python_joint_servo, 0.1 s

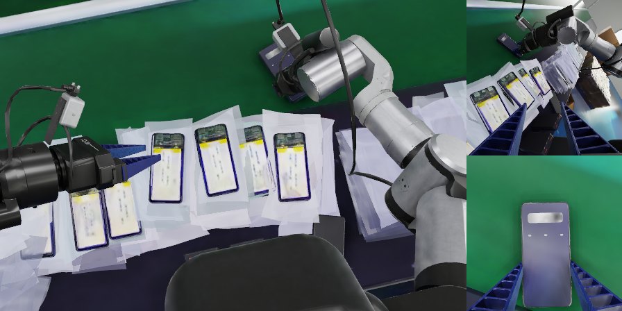R joints -52 -33 43 -51 -54 51 -90, 523 -223 9, 38 14 -91, 36 -93 0, 65. L joints -76 88 -90 -113 -8 -31 -38, 347 85 296, 16 -87 -46, -56 -47 68, 51. Camera 130 -8 1152, 21 -4 -98, -21 -98 0
right.servo_j([-0.903, -0.569, 0.759, -0.883, -0.949, 0.892, -1.570])
right.gripper.move(0.065)
left.servo_j([-1.329, 1.528, -1.579, -1.967, -0.147, -0.538, -0.667])
left.gripper.move(0.051)

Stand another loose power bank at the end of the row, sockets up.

right.servo_j([-0.902, -0.573, 0.759, -0.894, -0.947, 0.895, -1.564])
right.gripper.move(0.024)
left.gripper.move(0.050)
